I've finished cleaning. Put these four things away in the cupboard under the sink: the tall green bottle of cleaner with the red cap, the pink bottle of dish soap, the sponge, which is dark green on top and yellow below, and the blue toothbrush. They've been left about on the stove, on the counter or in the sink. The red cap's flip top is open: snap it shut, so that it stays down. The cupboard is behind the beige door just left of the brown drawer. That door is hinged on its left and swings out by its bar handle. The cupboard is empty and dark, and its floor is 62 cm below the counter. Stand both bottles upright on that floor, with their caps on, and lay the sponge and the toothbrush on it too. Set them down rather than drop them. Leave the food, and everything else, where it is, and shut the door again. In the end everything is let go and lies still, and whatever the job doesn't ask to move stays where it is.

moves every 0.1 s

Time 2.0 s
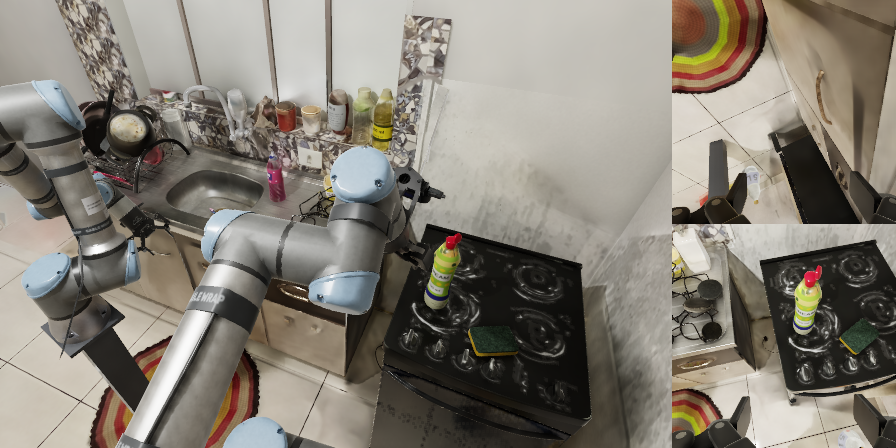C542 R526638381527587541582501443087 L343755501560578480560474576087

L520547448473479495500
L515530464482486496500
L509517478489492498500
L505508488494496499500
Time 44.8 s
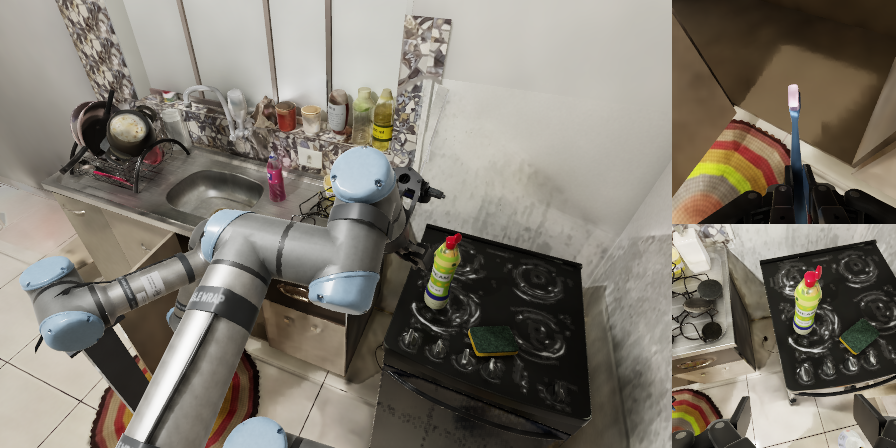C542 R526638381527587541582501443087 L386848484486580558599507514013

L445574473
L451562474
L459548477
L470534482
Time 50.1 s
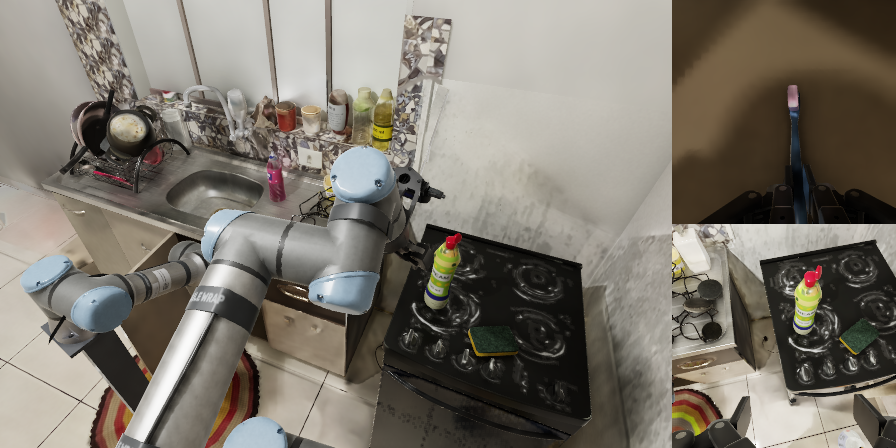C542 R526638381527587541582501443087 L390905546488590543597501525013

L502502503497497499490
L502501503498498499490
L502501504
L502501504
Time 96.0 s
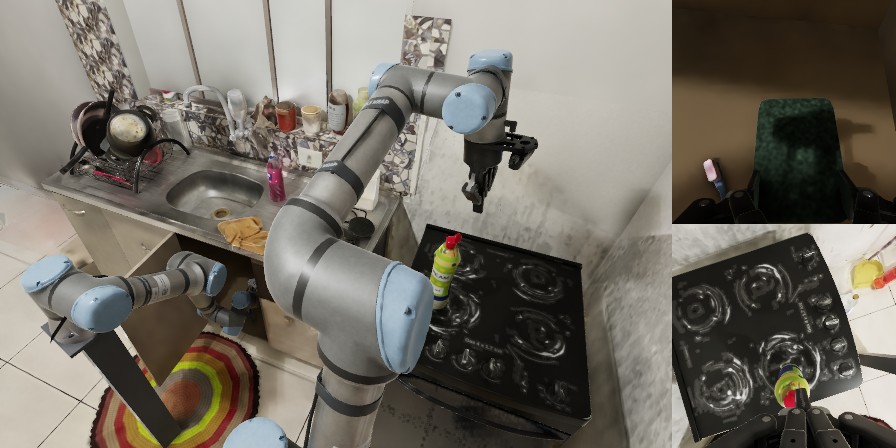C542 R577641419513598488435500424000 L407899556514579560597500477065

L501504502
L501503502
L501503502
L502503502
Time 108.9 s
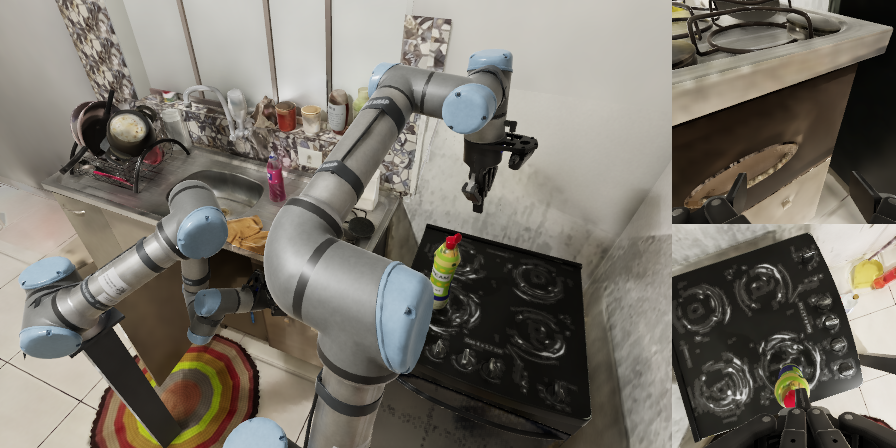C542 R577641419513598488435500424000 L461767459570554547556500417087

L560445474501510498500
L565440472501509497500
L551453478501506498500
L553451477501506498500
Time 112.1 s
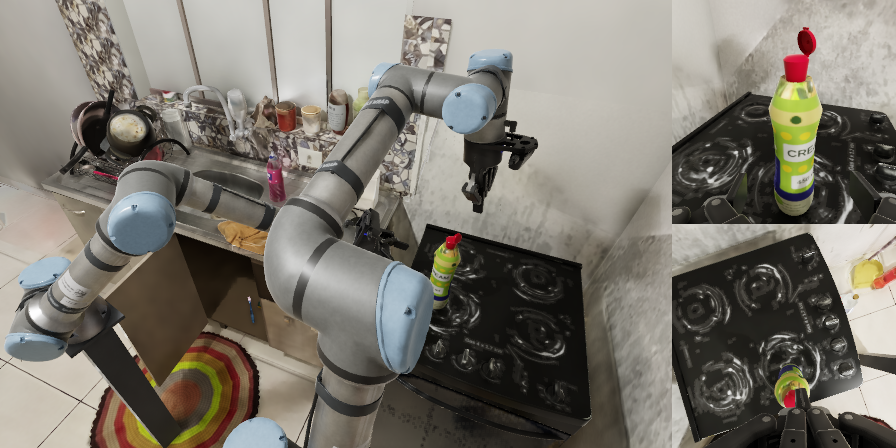C542 R577641419513598488435500424000 L549690428593538495495500400087

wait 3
R499505499500502500500 L504501499
R498510498500505500500 L509502498
R497515497500507500500 L515503497
R496518496501509500500 L520503496
R495520496501509500500 L523503495
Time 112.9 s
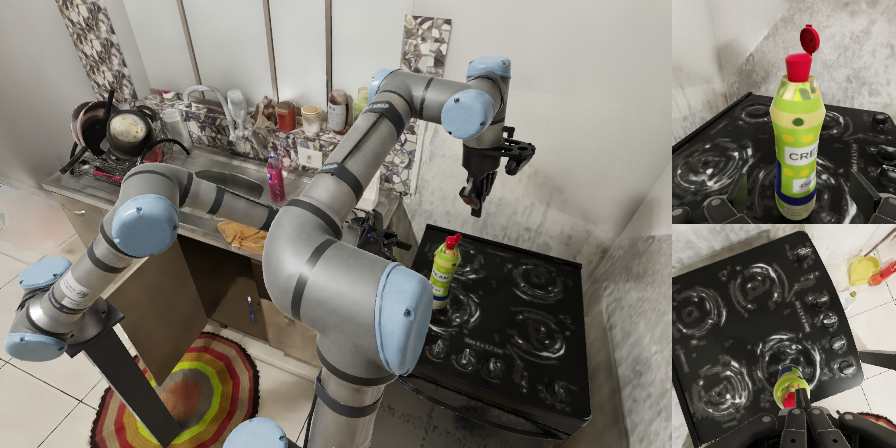C542 R576645419512598487431499428000 L552691428593538495495500400087

R496519496501509500500 L522503495
R496520497500509500500 L522503496
R496520497500508500500 L523503496
R496521497500508500500 L523503496
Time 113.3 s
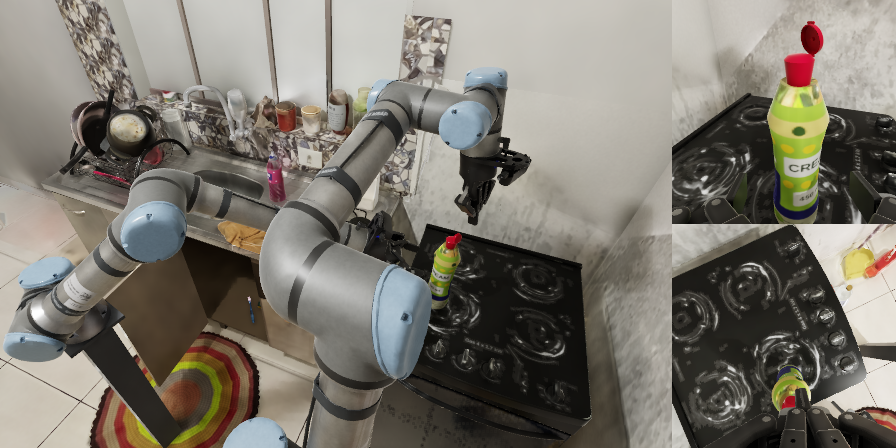C542 R575650418511598487426499433000 L557692427593538495495500400087

R496519498500507500500 L522503496
R496518499500506500500 L521503496
R496517499500506500500 L520502497
R497516500501505500500 L519502497
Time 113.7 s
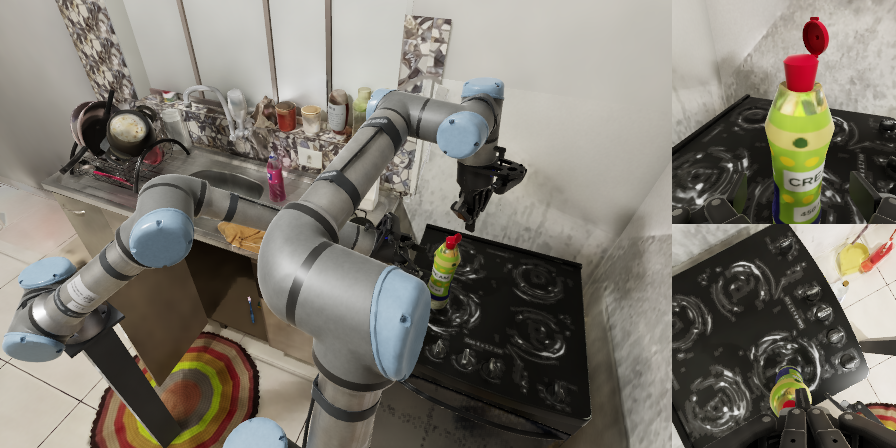C542 R575654417511598486422499437000 L562693427593538495495500400087

R497515500501504500500 L517502497
R497514500501504500500 L516502497
R498512500500503500500 L514501497
R498511501 L512501497
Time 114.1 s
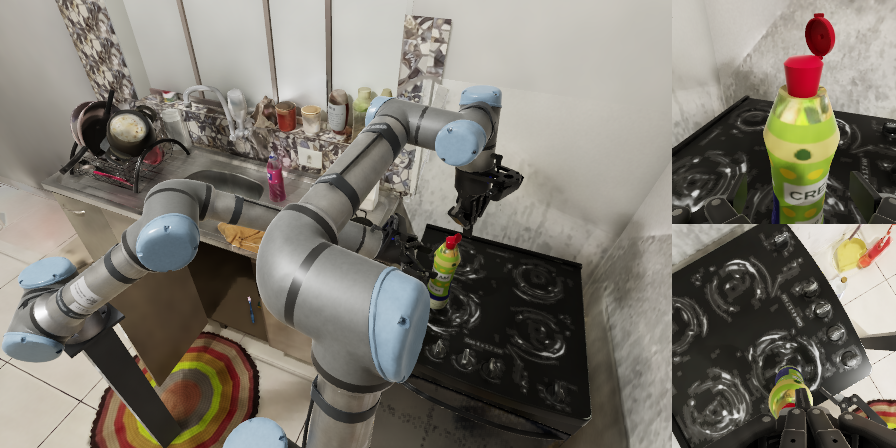C542 R574658417510598486420499440000 L566693427593538495495500400087

R498510501 L511501497
R498509501 L509500497
R498509501 L508500497
R499508501500501499500 L508500497
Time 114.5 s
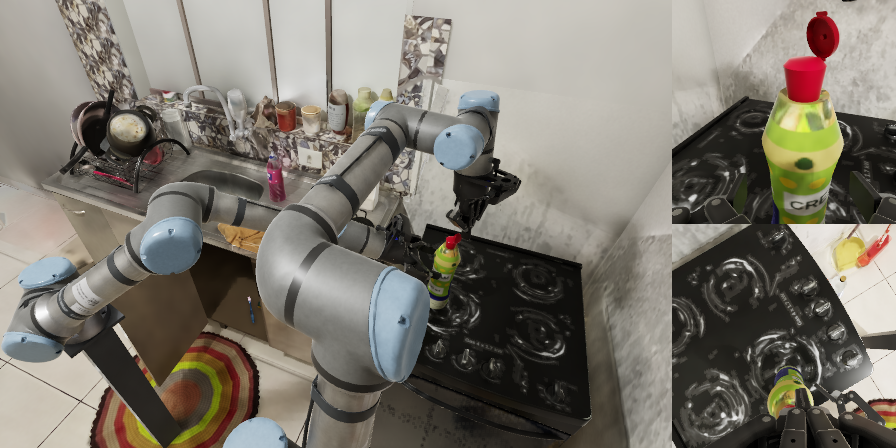C542 R574660418510598485420499440000 L568693427593538495495500400087

R499507501 L507500497
R499506501 L506500497
R499505501 L506500497
R499504501 L505500497
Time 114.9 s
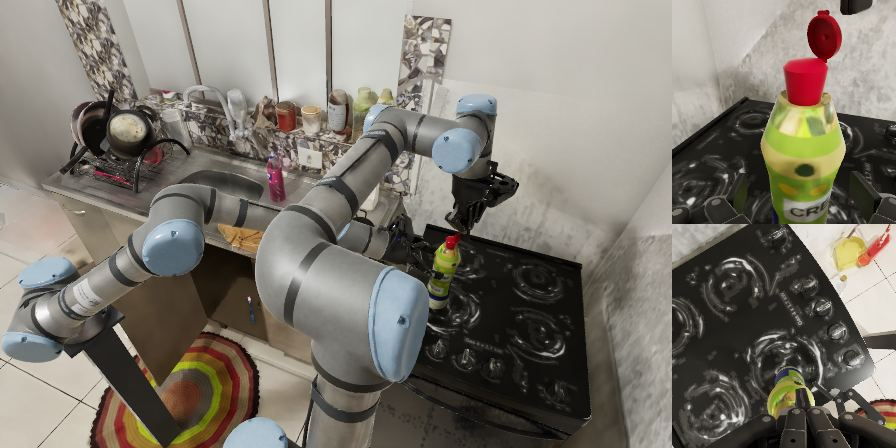C542 R574662418510598485419500441000 L569694427593538495495500400087

R499504501 L505500498
R499504501 L504500498
R499503501 L504500498
R499503501 L504500497
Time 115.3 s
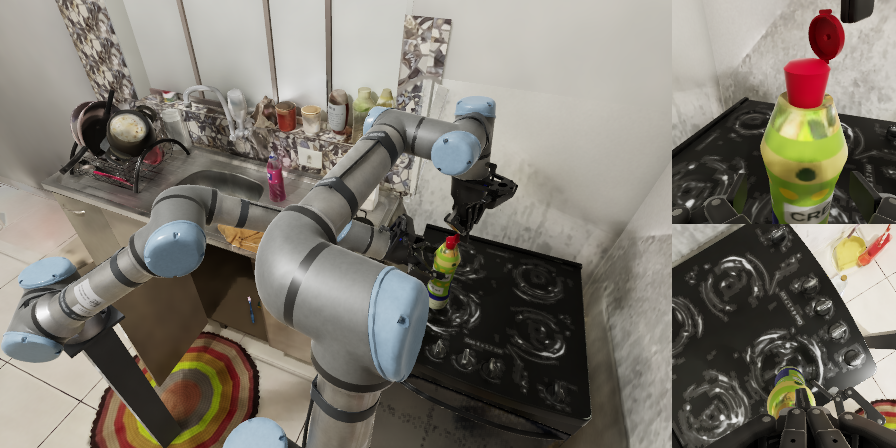C542 R573663418510598485419500441000 L570694427593538495495500400087

R499503500501501500500 L504500497
R499502500 L504500497
L504500497
L504500498
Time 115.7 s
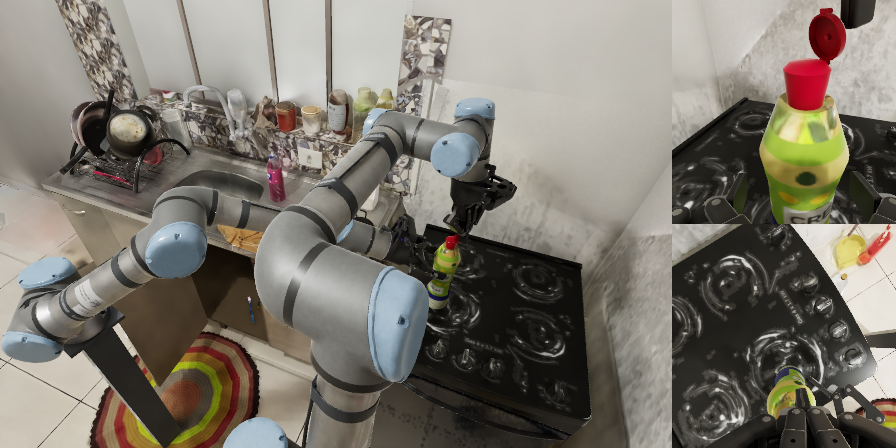C542 R573664418510598486419500441000 L571694426593538495495500400087

L504500498
L504500498
L504500497
L503500497500500500460
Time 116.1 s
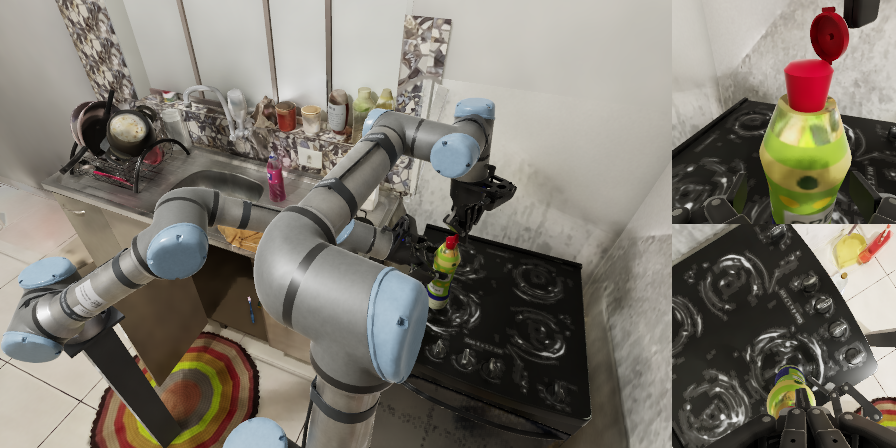C542 R573664418510598486419500442000 L572694427593538495495500400087

L503500497500500500460
L502500497500500500460
L501500498
L501500498500501500460
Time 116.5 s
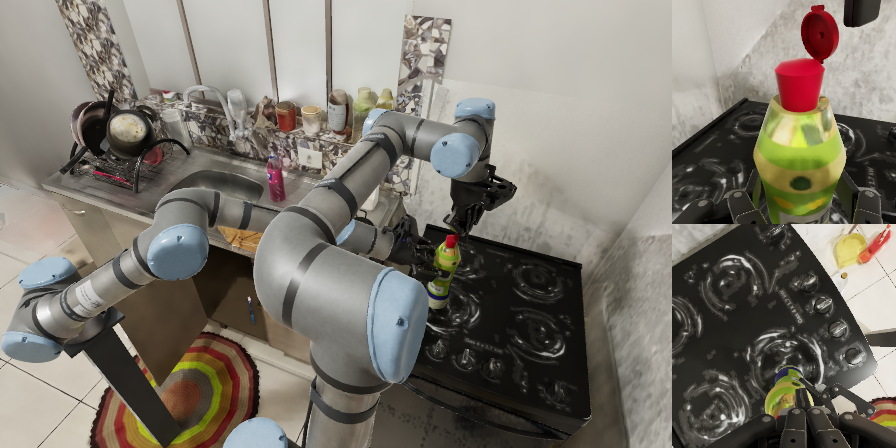C542 R573664418510598486419500442000 L572694426593538496495500400063

L501500498500501500460
L500500498500501500460
L500500498500500500460
L500500499500500500460
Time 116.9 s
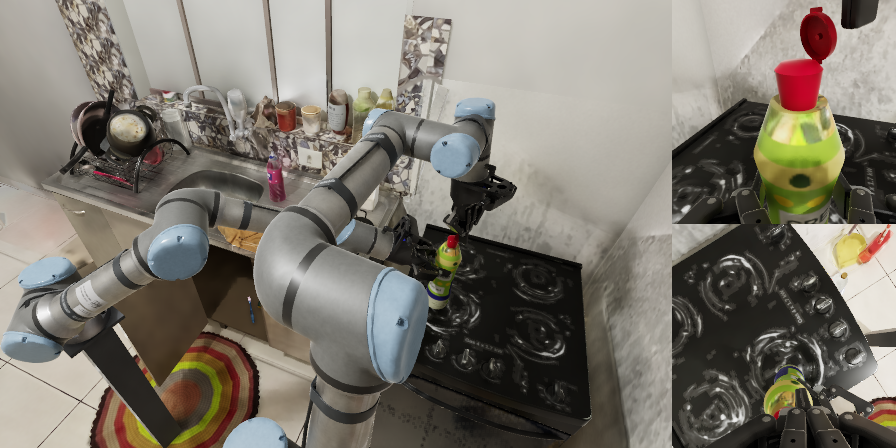C542 R573664418510598486419500442000 L572694426593537495495500400058

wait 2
R501500501
R501500502
R501500503
R501500504
R501500504499499500500
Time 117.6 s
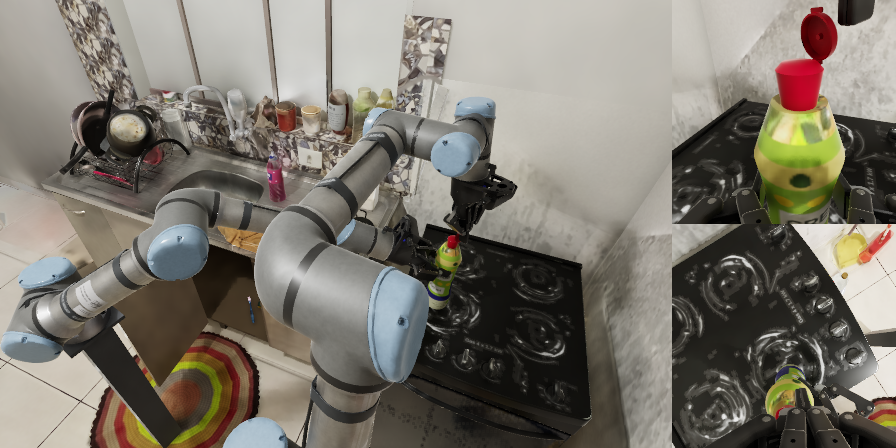C542 R573663418510598486419500442000 L572694426593537495495500400058

R501500505
R501500505
R500501505
R500501505
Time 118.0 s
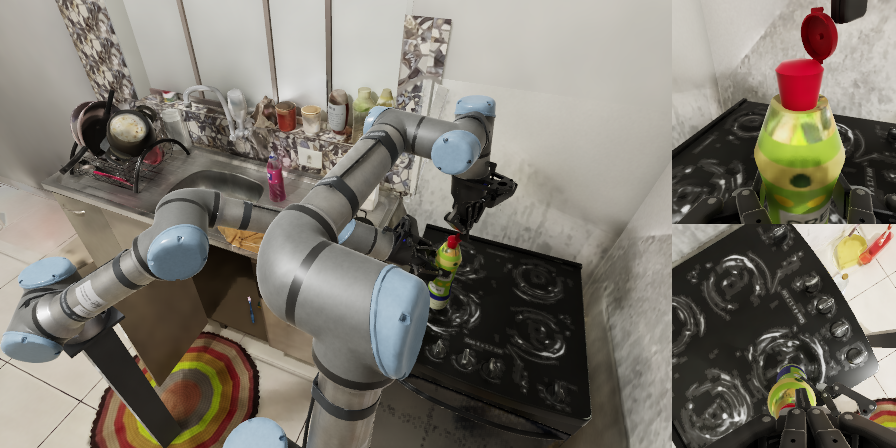C542 R574663419511598486419500441000 L572694426593537495495500400058

R500501505500499500500
R500501505
R500501505
R499501505
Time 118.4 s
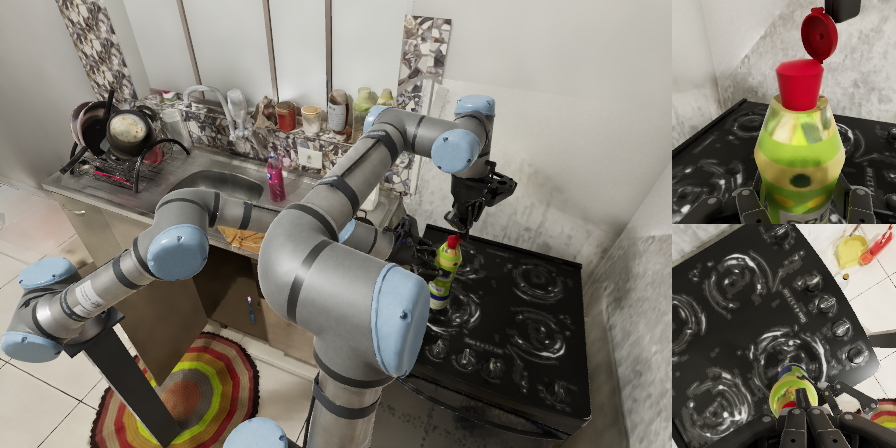C542 R574663420511598486419500441000 L572694426593537495495500400058

R498501505
R498502505
R498502505
R498502505
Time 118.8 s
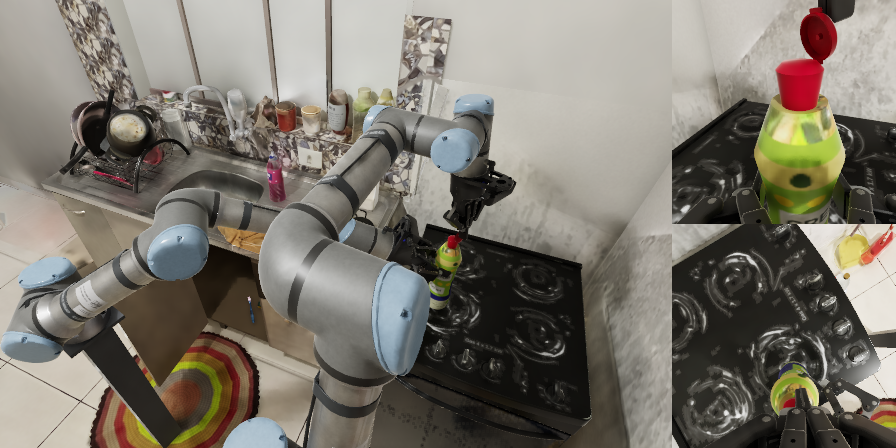C542 R574663421511598486420500441000 L572694426593537495495500400058

R497502505
R498502504
R497502504
R498502504
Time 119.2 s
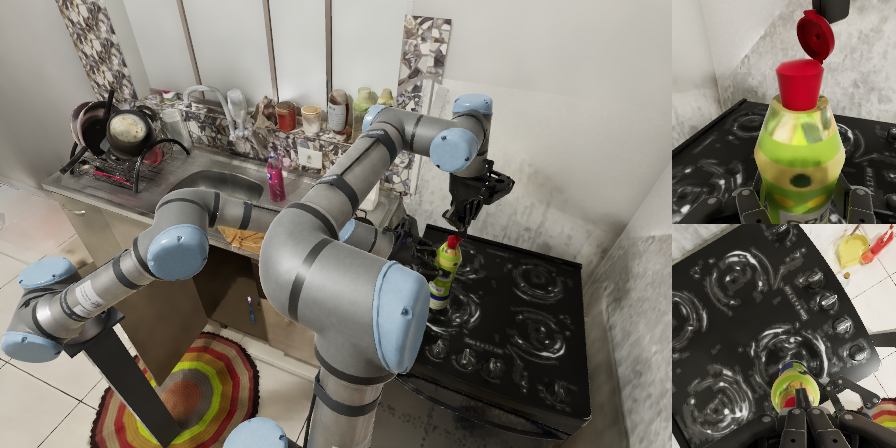C542 R573663422511598486420500441000 L572694426593537495495500400058

R498502504
R498503504
R497503504
R497503504
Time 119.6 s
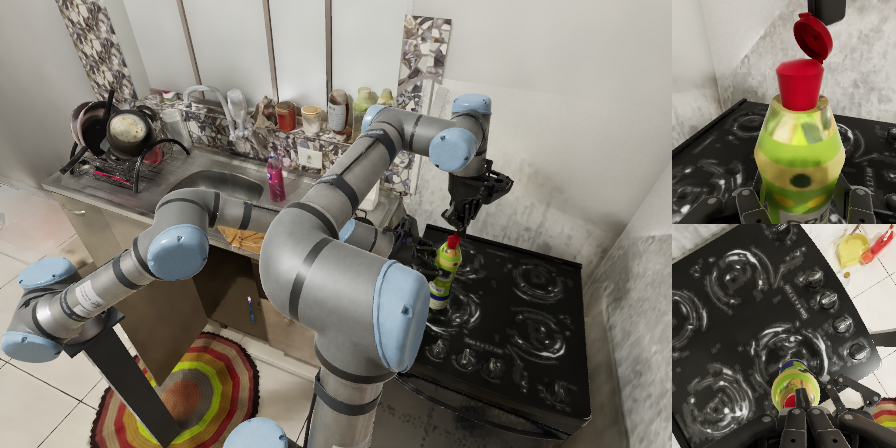C542 R573664423511598486420500441000 L572694426593537495495500400058

R497503505
R498503504
R498504504
R498504504
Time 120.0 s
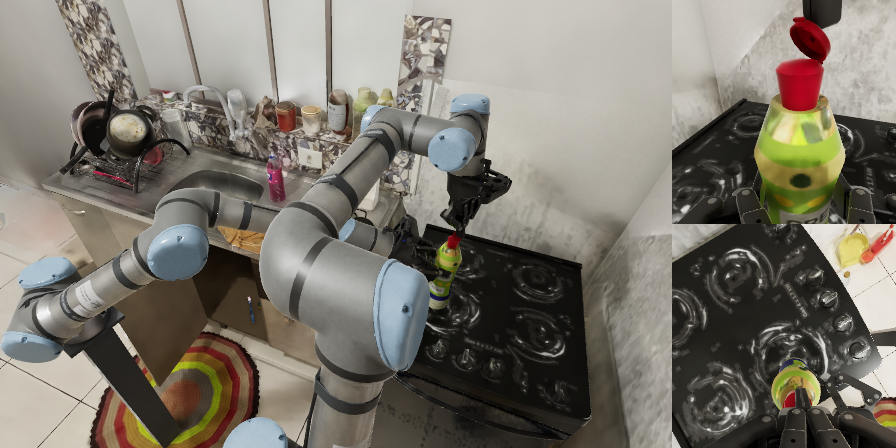C542 R573664423511598486420500441000 L572694426593537495495500400058

R498504504
R498504504
R497505504
R497505504
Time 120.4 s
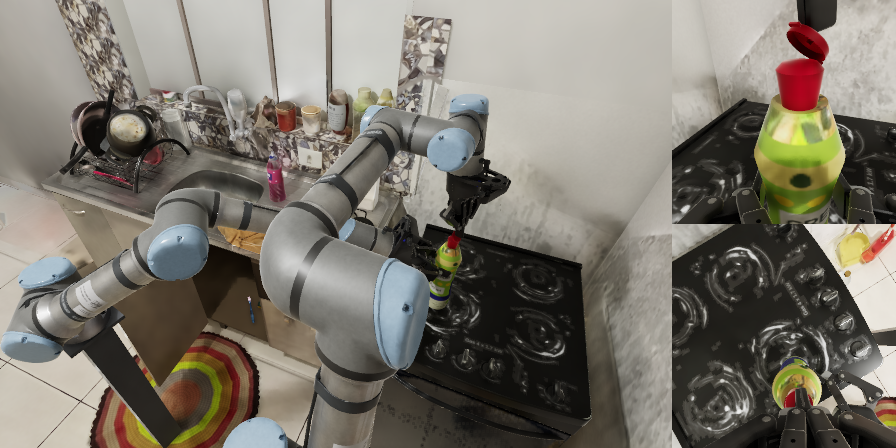C542 R572664424511598486420500441000 L572694426593537495495500400058

R498505503
R498505503
R498505502
R498505502
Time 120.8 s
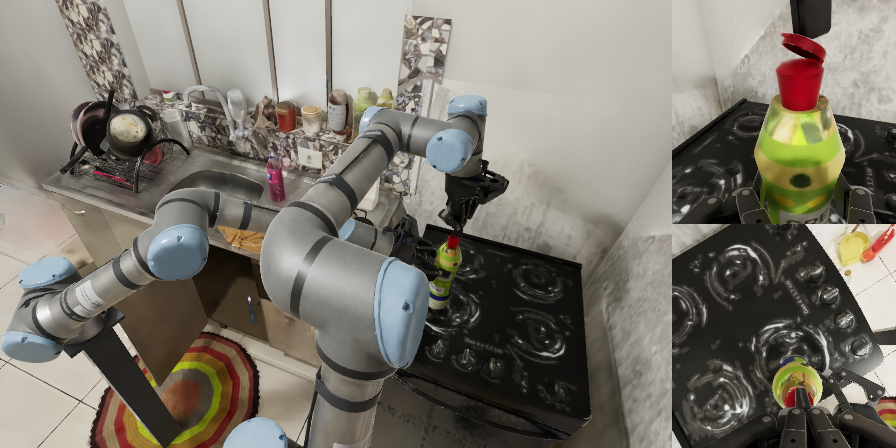C542 R572665425511598486420500441000 L572694426593537495495500400058

R498505502
R498504502
R499504502
R499504502
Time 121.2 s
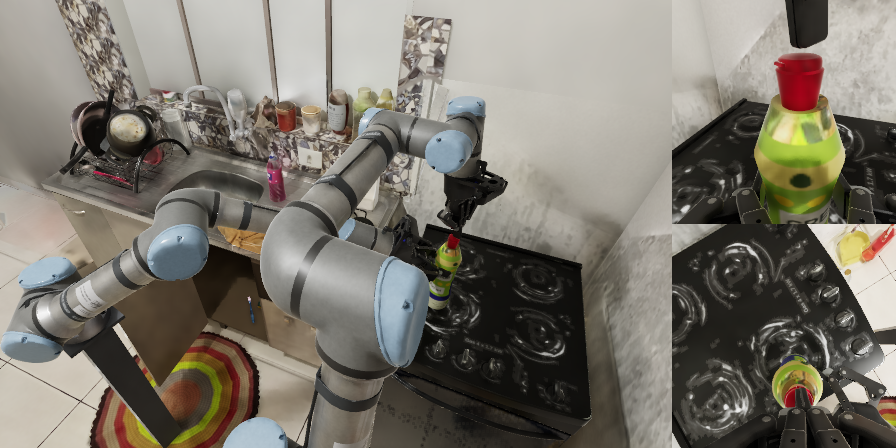C542 R572666425511598486420500441000 L572694426593537495495500400058

R499504502
R499504501
R499504501
R499504500
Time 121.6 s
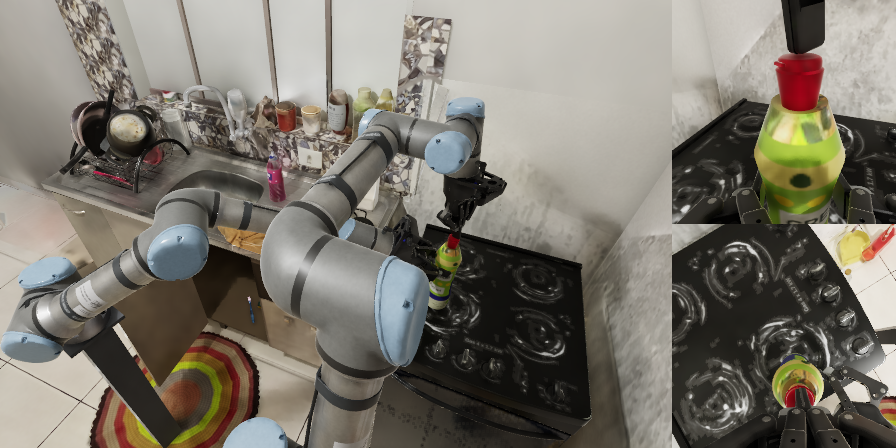C542 R572667426511598486420500441000 L572694426593537495495500400058

R499505500
R499505500
R499505500
R500500500
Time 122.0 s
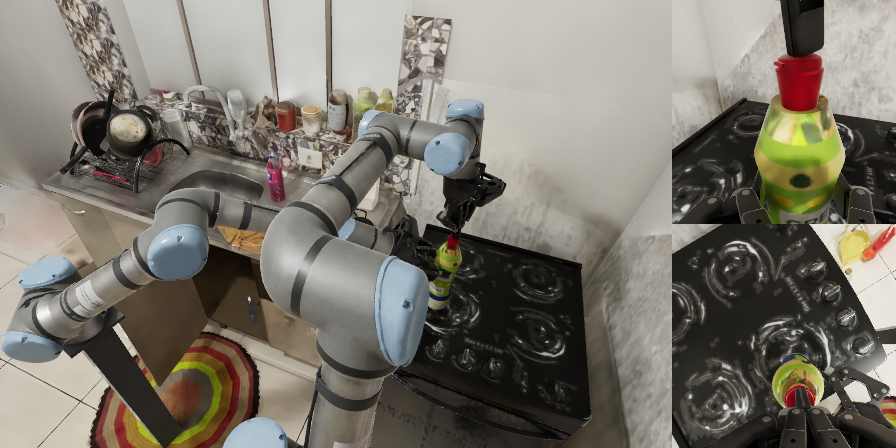C542 R571668426511598486420500441000 L572694426592538495495500400058

hold
hold
R500498499
hold
R500492499
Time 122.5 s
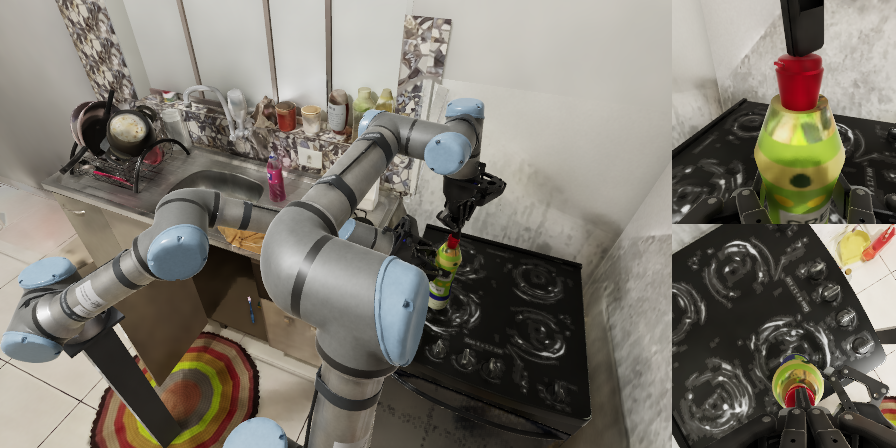C542 R571667426511598486420500441000 L572694426593537495495500400058

R500485500
R500468500
R500453500
R500459500
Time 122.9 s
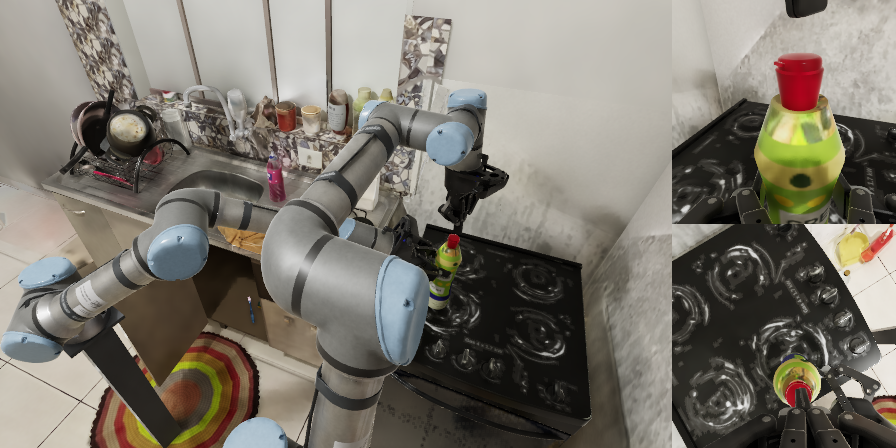C542 R571661426511598486420500441000 L572694426593537495495500400058

R500469499
R499481499
R500491499
R500496500
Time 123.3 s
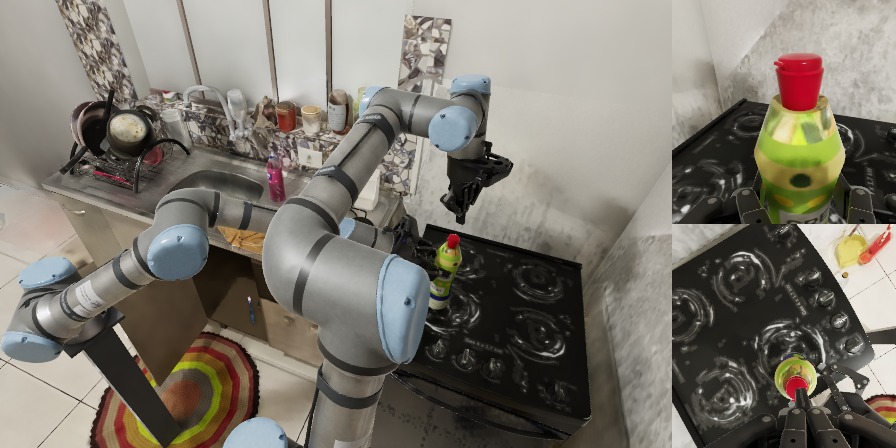C542 R571655426511598486420500441000 L572694426593537495495500400058

R500498500
hold
hold
hold
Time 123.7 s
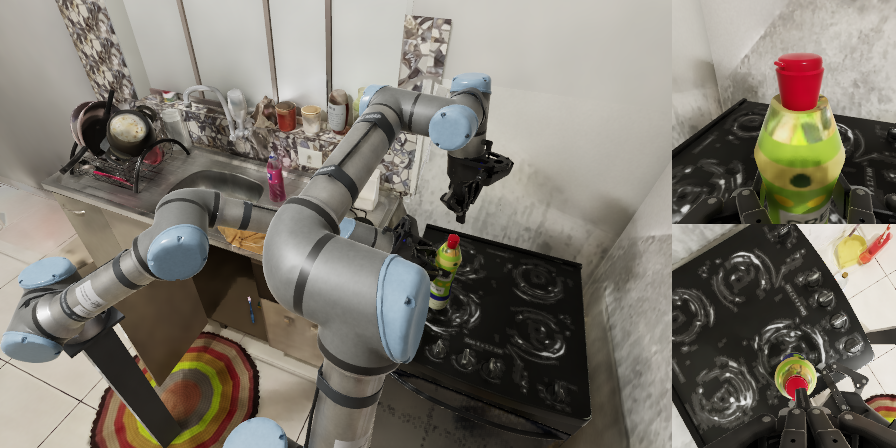C542 R571654426511598486420500441000 L572694426593537495495500400058

hold
hold
R506492497500500500540
R511482494500500500540
R525466486500500500540
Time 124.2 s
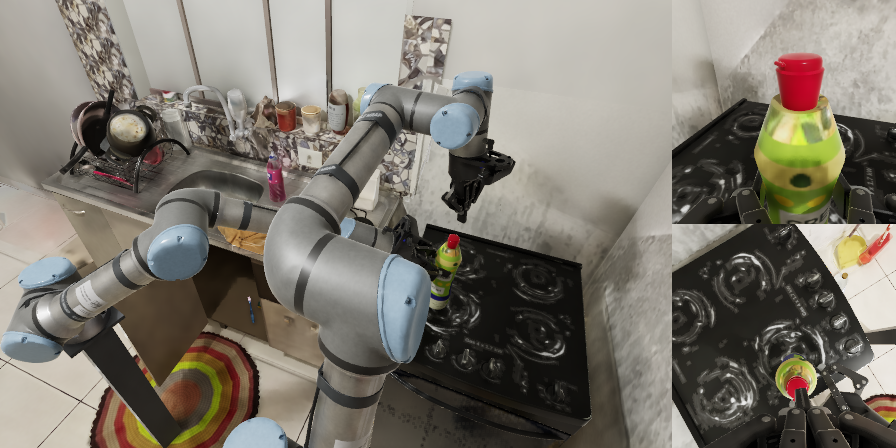C542 R572653425511598486420500441007 L572694426593537495495500400058

R536453479500500500540
R546445473500500500540
R552440468500500500540
R556439465500500500540
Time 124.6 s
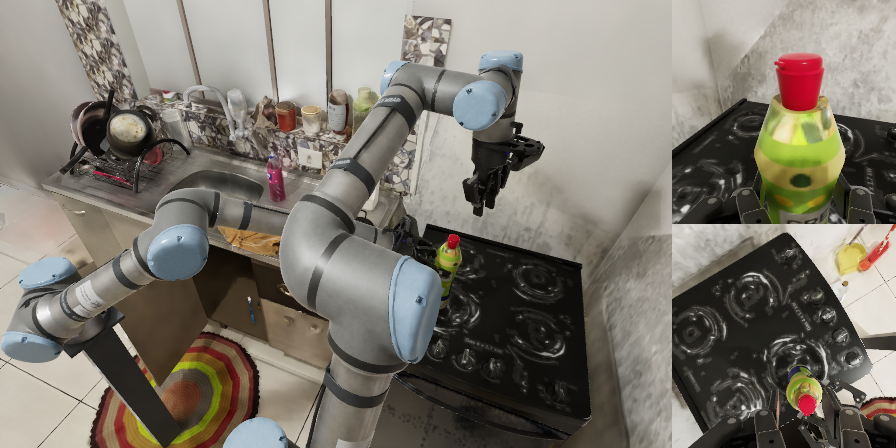C542 R582640420511598486420500441048 L572694426593537495495500400058

R558439463500500500540
R544454470500500500533
R530469478500500500519
R517483487500500500508
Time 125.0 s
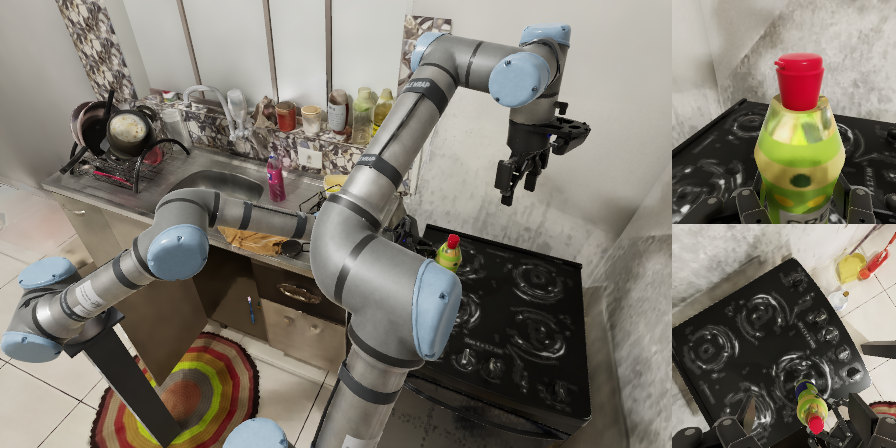C542 R594629413510598486420500441084 L572694426593537495495500400058

R509492493500500500506
R504496496
R502499498
hold
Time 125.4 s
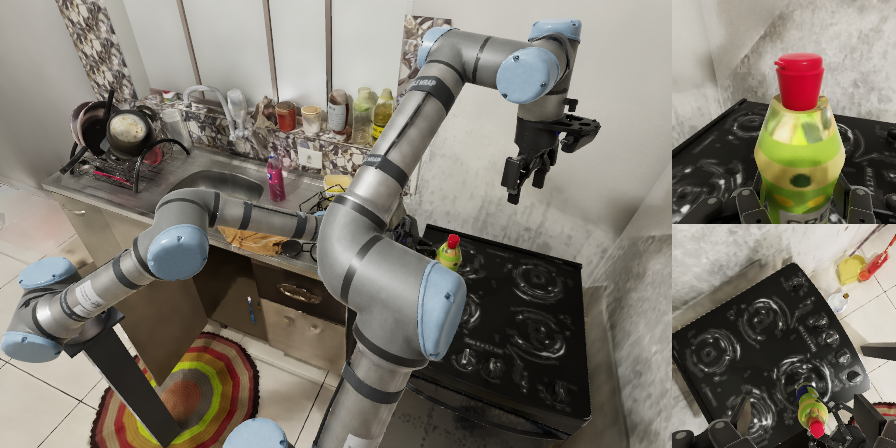C542 R595627411510598486420500441087 L572694426593537495495500400058

hold
R499501501
R499501501
R499500501
R498500501
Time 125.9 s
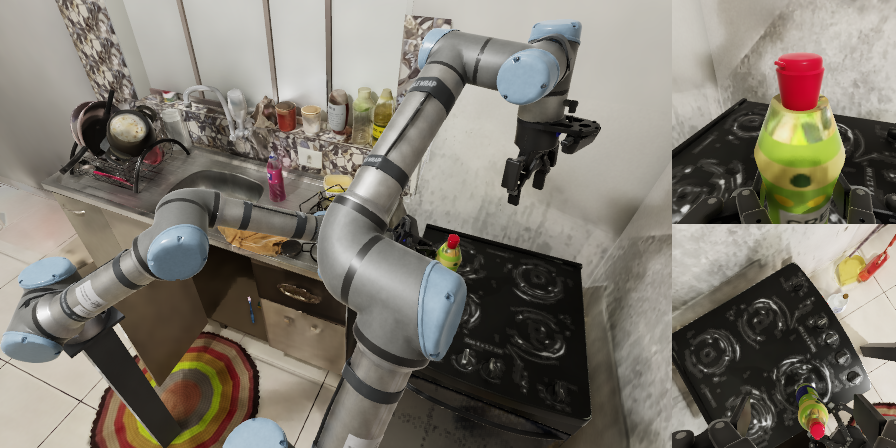C542 R596628411510598486420500441087 L572694426593537495495500400058

R498499501
R499498501
hold
hold
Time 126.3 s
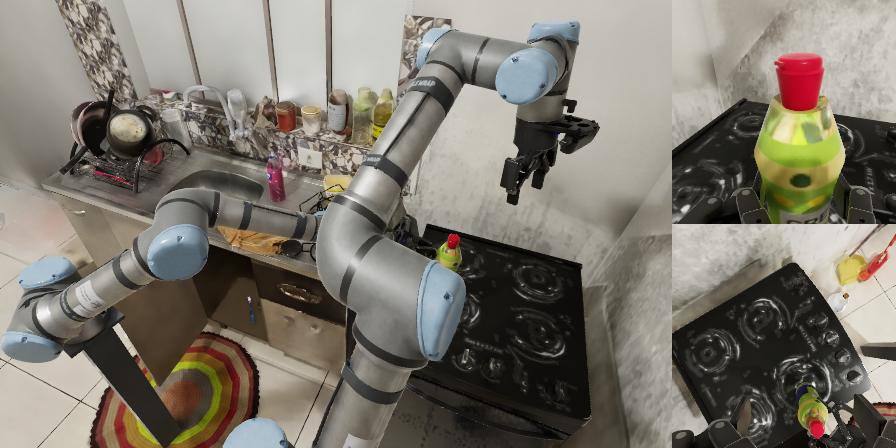C542 R595627411510598486420500441087 L572694426593537495495500400058

hold
hold
L498491500
R500502500 L497481500500499500490
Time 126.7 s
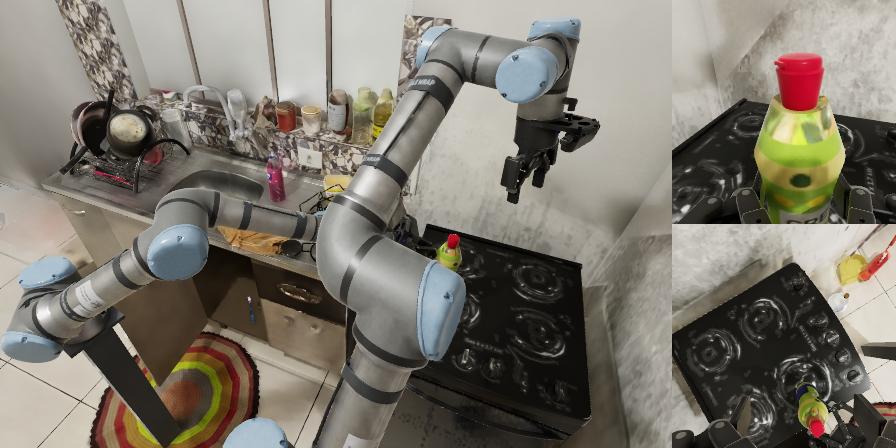C542 R595627411511598486420500441087 L572694426593538495495500400058

R500503500 L487463501500496500490
R500502500 L478447501500493500490
L467438502500489500490
L458435501500486500490
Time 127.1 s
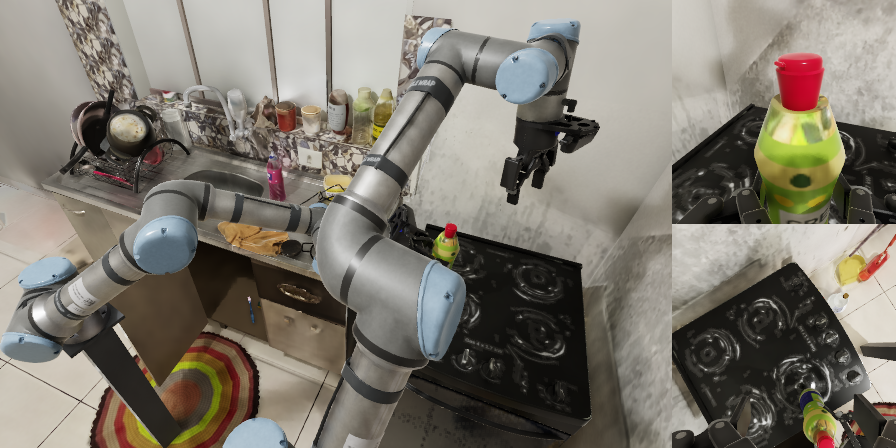C542 R595627411510598486420500441087 L568683427593538500500500400058

L450435502500483500490
L445437502500482500490
L440439503500480499490
L437441503500479499490
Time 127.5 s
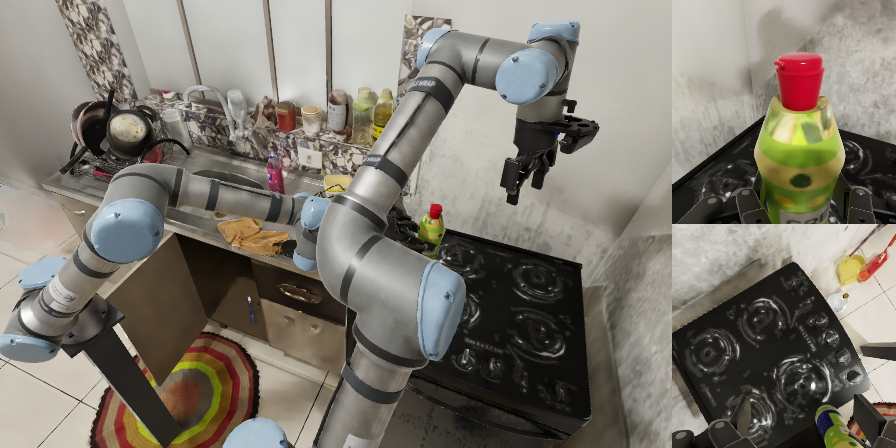C542 R595628411510598486420500441087 L556669428591538514515500401058

L435444503500479499490
L433445503500478499490
L449459502500483500490
L464472501500489500490
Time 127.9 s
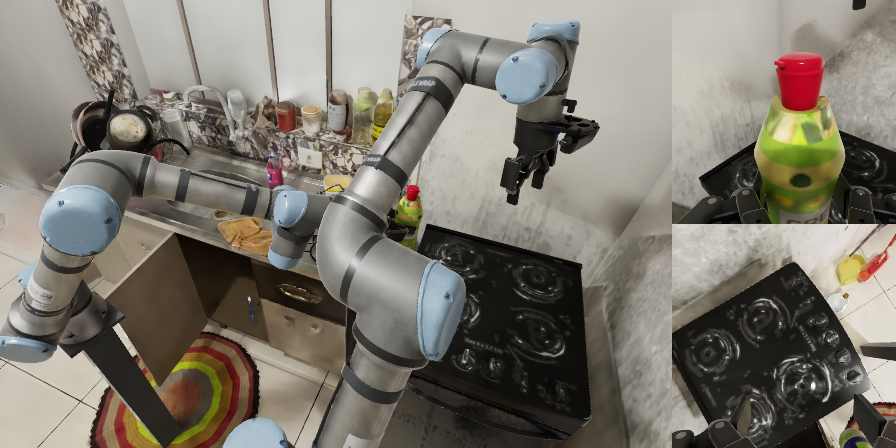C542 R595627411510598486420500441087 L541656429588538530532500405058

L479484500500494500490
L489491499500497500490
L495495499
L497497499
